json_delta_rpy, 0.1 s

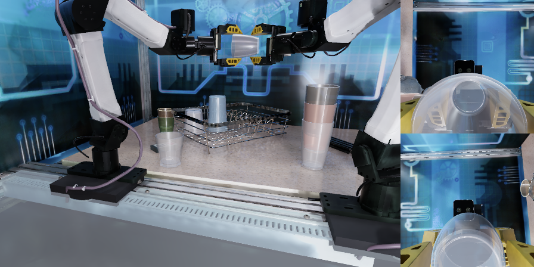R 337 -21 348, 51 86 -1, -1 -1 -100, 61. L 338 27 348, 44 -90 0, 0 0 100, 71. Camera -508 -101 294, 92 28 -27, 29 -96 0

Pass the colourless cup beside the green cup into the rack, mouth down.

{"right": {"position": {"x": 0.0, "y": 0.0, "z": 1.0}, "rotation": {"roll": 0.1, "pitch": -0.5, "yaw": 0.0}, "grip": 0.22}, "left": {"grip": 1.00}}
